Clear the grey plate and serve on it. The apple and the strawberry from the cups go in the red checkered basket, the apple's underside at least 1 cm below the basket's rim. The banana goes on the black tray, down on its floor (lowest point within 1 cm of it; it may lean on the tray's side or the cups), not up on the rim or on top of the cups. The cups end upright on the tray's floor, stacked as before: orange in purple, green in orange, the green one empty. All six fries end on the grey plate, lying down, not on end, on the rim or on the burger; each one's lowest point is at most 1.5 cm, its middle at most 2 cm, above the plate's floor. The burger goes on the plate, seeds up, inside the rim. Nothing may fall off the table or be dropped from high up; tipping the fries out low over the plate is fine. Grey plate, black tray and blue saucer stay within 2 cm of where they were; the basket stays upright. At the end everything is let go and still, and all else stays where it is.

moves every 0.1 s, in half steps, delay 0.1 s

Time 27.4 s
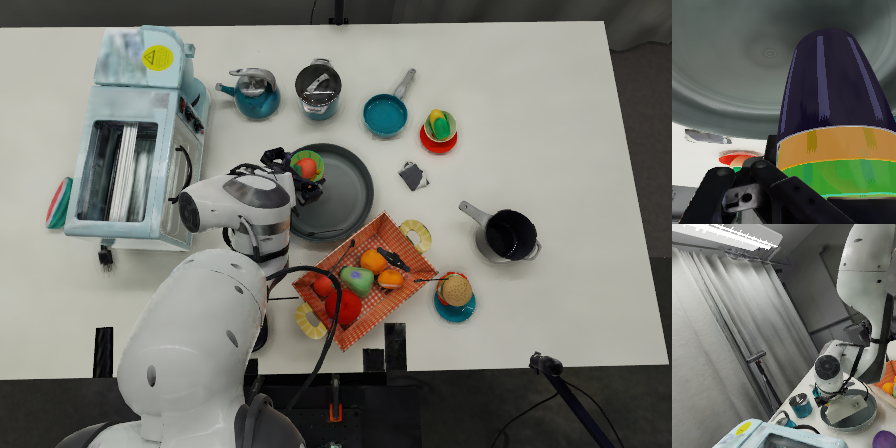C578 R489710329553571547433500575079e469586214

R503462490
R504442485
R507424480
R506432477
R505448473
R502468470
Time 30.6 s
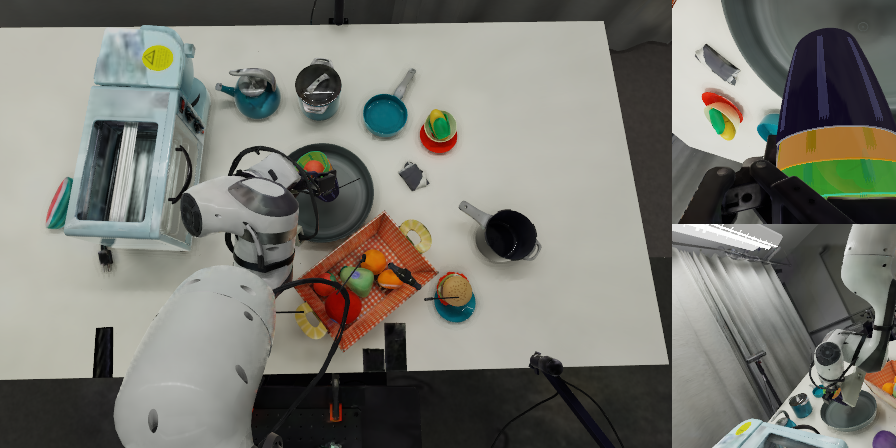C578 R494702325554570546416546528079e471581209

R497522495443420440490
R490524494443420440490
R488526495446422439490
R487524497446424439490
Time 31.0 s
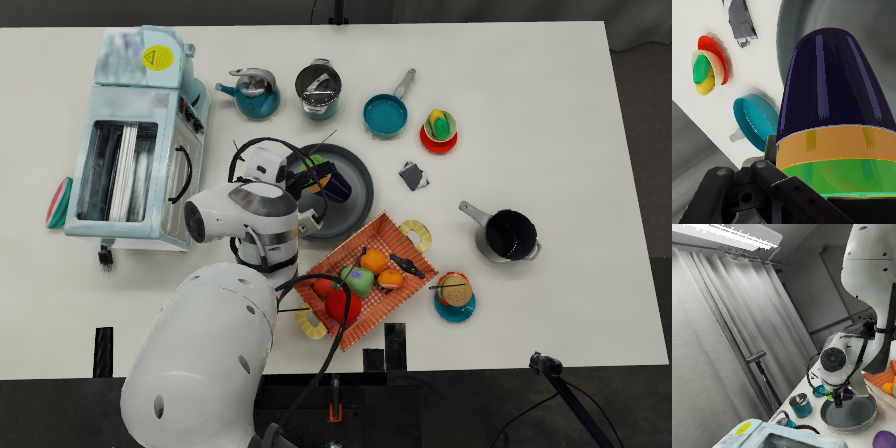C578 R494705324555568548432570479079e471582210

R488524498449430439490
R488524498452434442490
R490524499455436442490
R492524501458438444490
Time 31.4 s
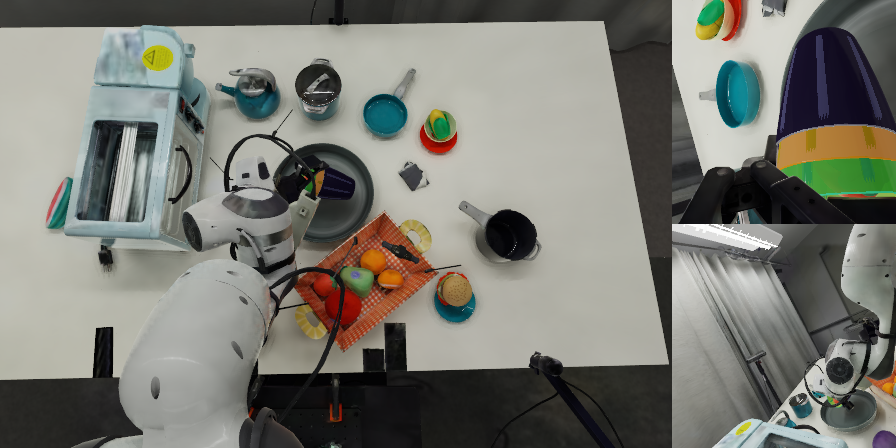C578 R493710323558565549467573440079e469585212

R496518502461446447490
R500512500466450451490
R501504498467454452490
R503498497469456453490
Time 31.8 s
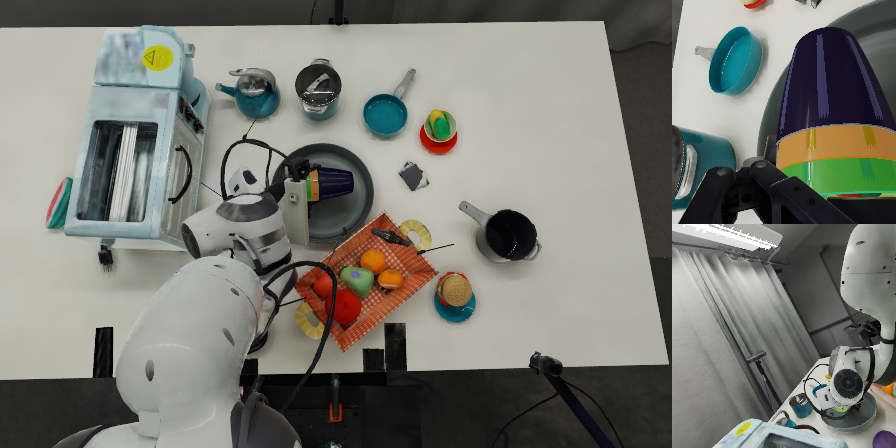C578 R493714322560561551504562422079e467587214

R504496493469458453490
R503494490468458455490
R505494488470462454490
R506492487472464456490
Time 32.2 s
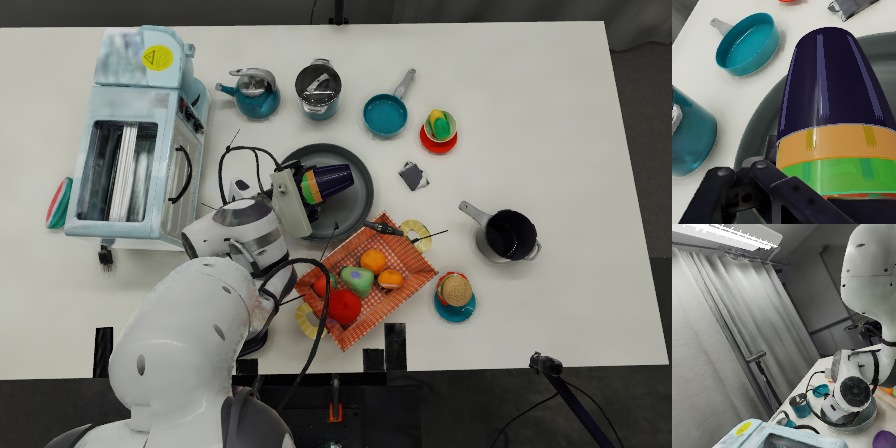C578 R493714322563557553532543416079e465588214

R506492487473464454490
R506492487473466454490
R509490486476468457490
R512490486478470458490
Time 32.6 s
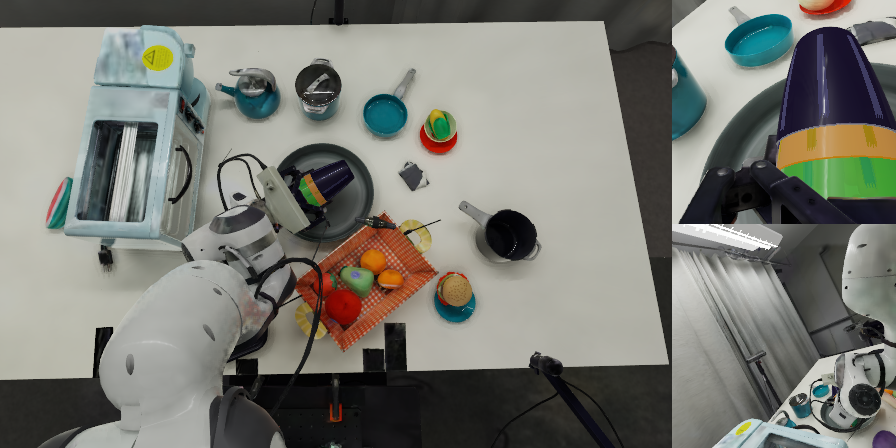C578 R495714320566551556553521418079e463588214

R519488487483476465490
R524488486487480471490
R530488486493486481490
R533488486496488486490
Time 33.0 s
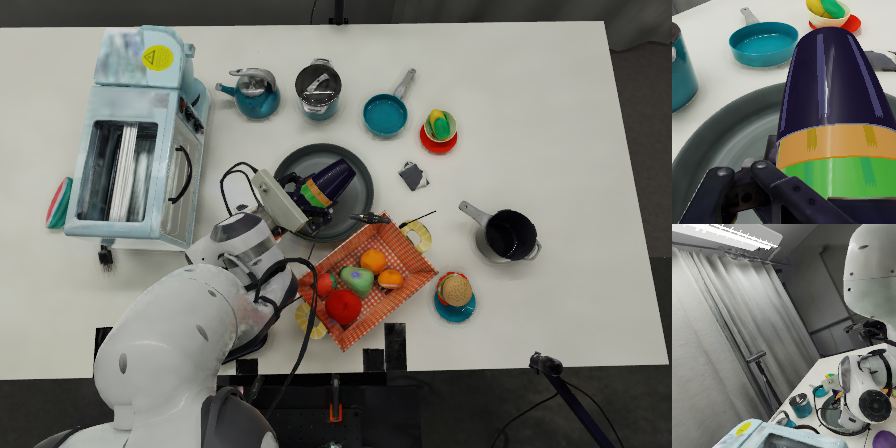C578 R498713318568545558563503423079e462588214

R534488484499492492490
R533488483501494496490
R533488483
R531486482
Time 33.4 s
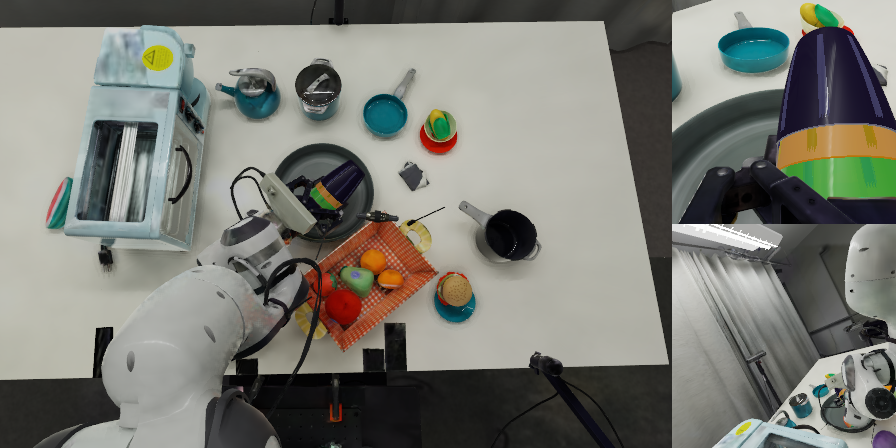C578 R503713317569543558565498424079e463588214

R521486484503496503490
R512488486503496503490
R502488488503496505490
R498488490503496505490
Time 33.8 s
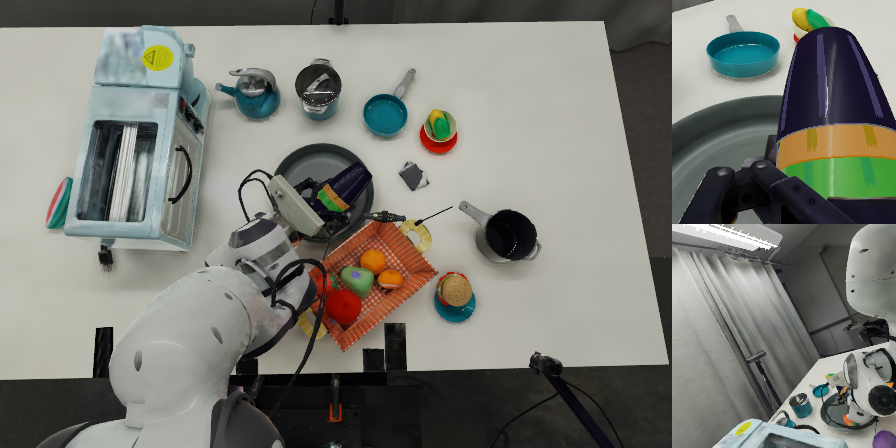C578 R507713316570542558565497424079e464587214

R496488492503496505490
R496488492503496505490
R496490492503496505490
R498494493
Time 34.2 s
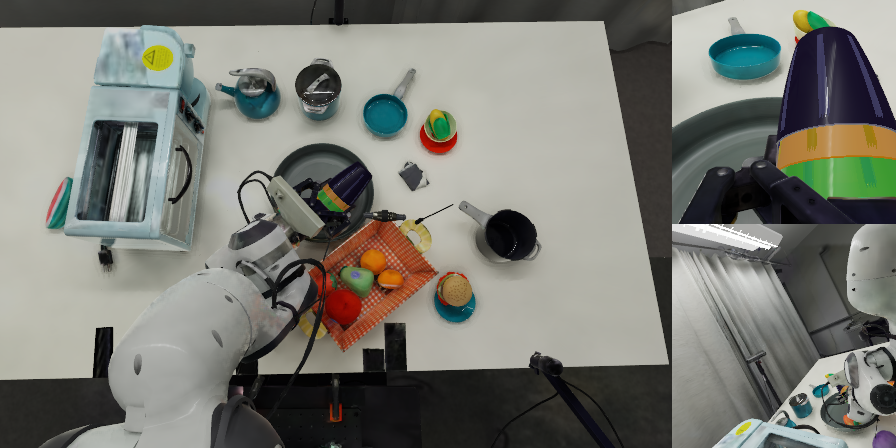C578 R507712315569542559566498425079e464587213

R498498496
hold
hold
R497504503
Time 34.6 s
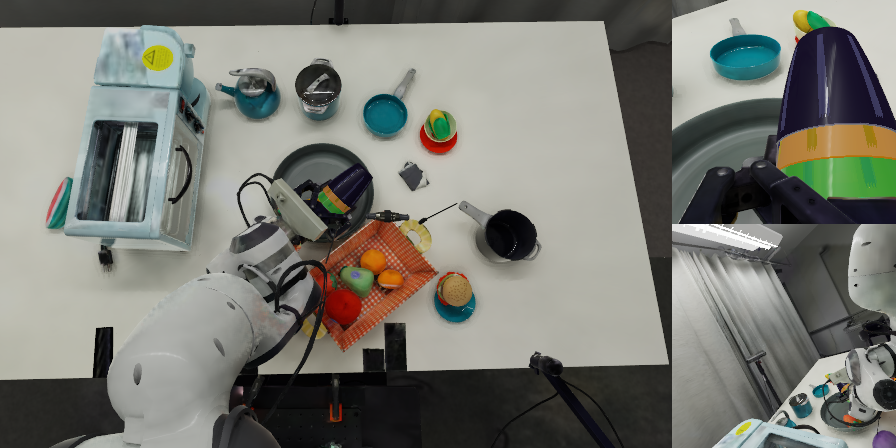C578 R507711314567543560566500425079e465585212

R499504504
R499502504
R499502504
R499502504
R499502504
R500502503
R500502503
R500502503
R500502503
R503474500501504506490
R504444495500506513490
R500400484504514527490
R496362471506520539490
R469370440519530549490
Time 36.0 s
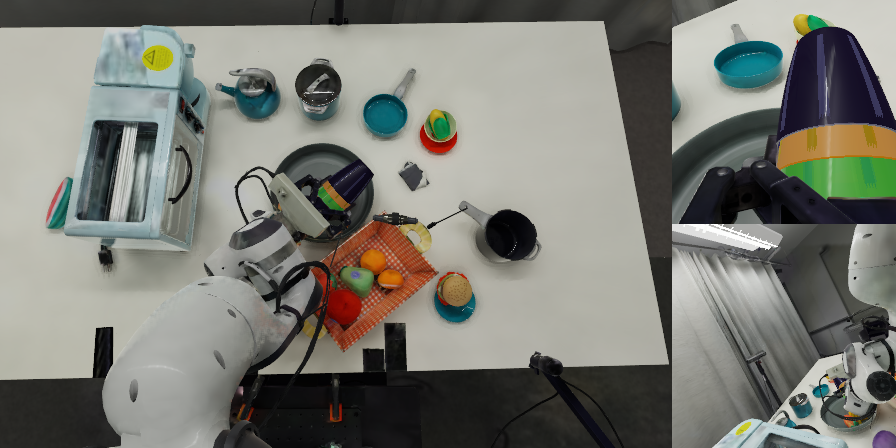C578 R507705316566546559564507423079e466582208

R445394413528540557490
R413432383539552566490
R387460367549560572490
R374472358555566575490
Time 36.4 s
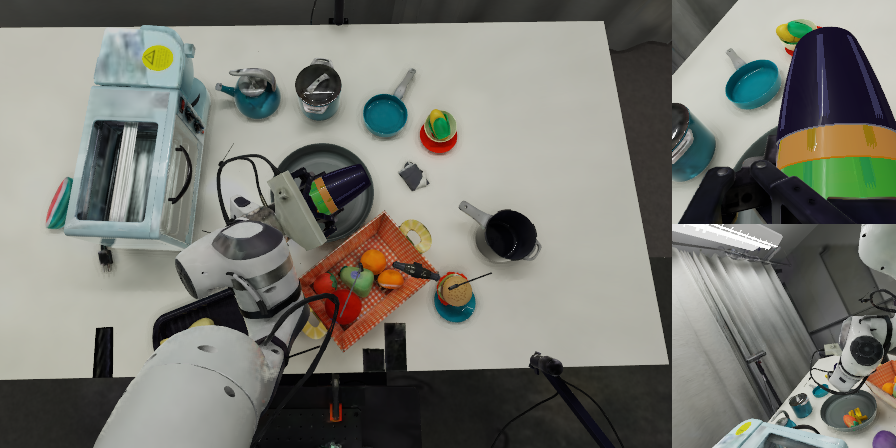C578 R498690308562556555541537416079e470571193

R373472355559572576490
R379468355559576576490
R385464357559578576490
R401468363561578574490
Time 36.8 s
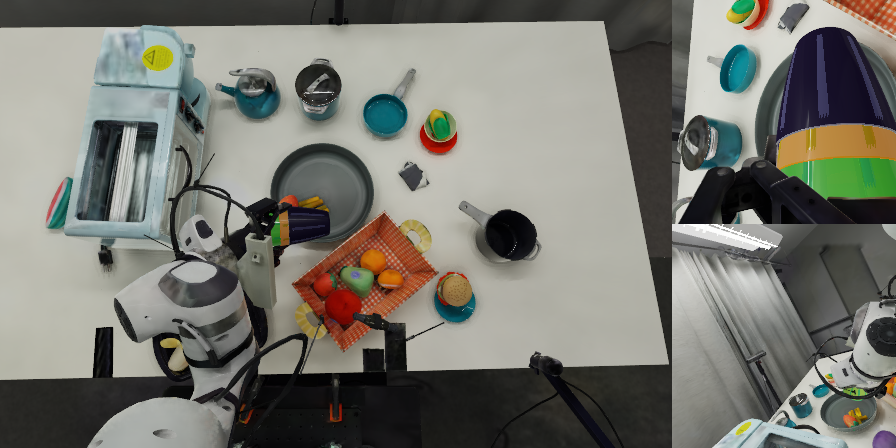C578 R476689291555565553490568427079e471565179

R416476367562580573490
R436492374562584570490
R451506381559586567490
R463518388557586566490
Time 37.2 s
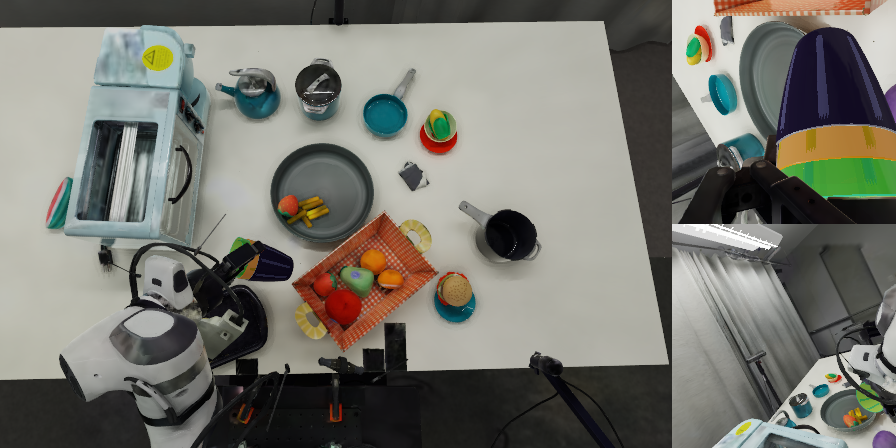C578 R460688274549569554438570465079e472562167

R469524396557588566490
R474528400555586565490
R473526404555586562490
R477522413551578558490
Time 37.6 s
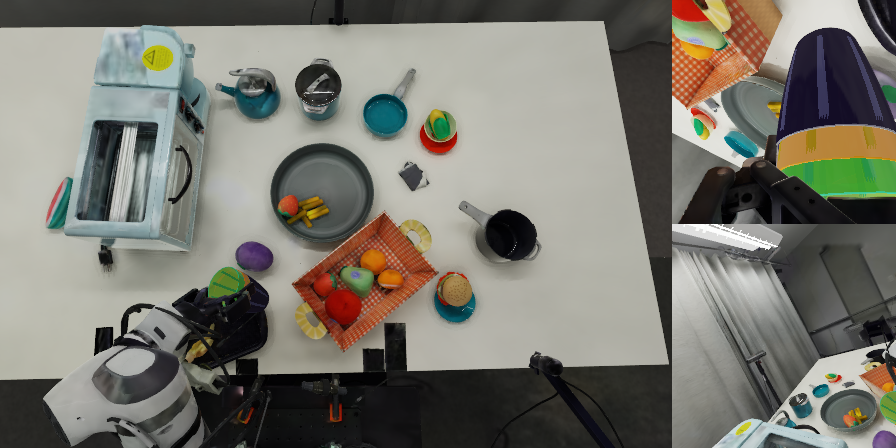C578 R453693261546571553412544517079e473561162

R480518421546572551490
R488522433539560541490
R492528444533550533490
R501540459522536521490
